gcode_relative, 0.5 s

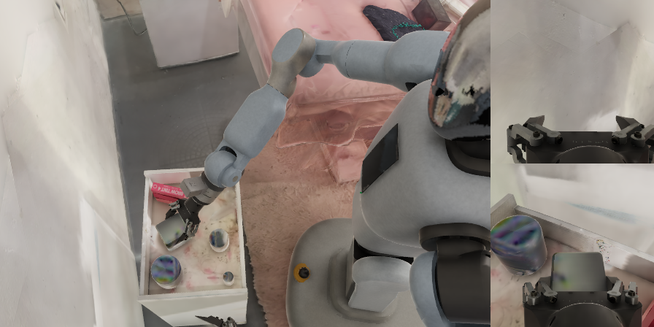R 571 24 45, 49 43 -76, 65 -76 0, 76. L 417 337 399, 93 -24 -29, -25 -97 1, 103. Camera 291 376 1224, 7 -46 -88, -99 -16 0

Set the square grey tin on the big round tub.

T1 G91 G1 X-5.9 Y23.2 Z92.9 A-0.4 B0.5 C-0.4 S64.6
